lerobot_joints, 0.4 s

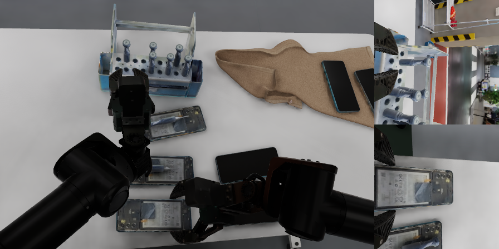R joints -40 -28 72 -115 -25 59 22, 290 104 27, 0 60 -80, 100 -4 -2, 74. L joints -34 45 -59 -100 64 3 49, 606 201 128, 93 5 -37, 6 -100 1, 26. Camera 152 207 889, 38 -16 -91, -6 -99 15
{"right_j1.pos": -39.9, "right_j2.pos": -28.1, "right_j3.pos": 72.4, "right_j4.pos": -115.4, "right_j5.pos": -24.5, "right_j6.pos": 58.8, "right_j7.pos": 22.3, "right_grip.pos": 79, "left_j1.pos": -33.7, "left_j2.pos": 44.8, "left_j3.pos": -59.5, "left_j4.pos": -99.7, "left_j5.pos": 63.7, "left_j6.pos": 3.1, "left_j7.pos": 49.0, "left_grip.pos": 28}

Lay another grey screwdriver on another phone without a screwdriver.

{"right_j1.pos": -41.0, "right_j2.pos": -26.7, "right_j3.pos": 73.4, "right_j4.pos": -114.9, "right_j5.pos": -24.0, "right_j6.pos": 60.9, "right_j7.pos": 22.1, "right_grip.pos": 59, "left_j1.pos": -33.5, "left_j2.pos": 43.0, "left_j3.pos": -58.2, "left_j4.pos": -99.0, "left_j5.pos": 62.9, "left_j6.pos": 4.9, "left_j7.pos": 50.5, "left_grip.pos": 27}
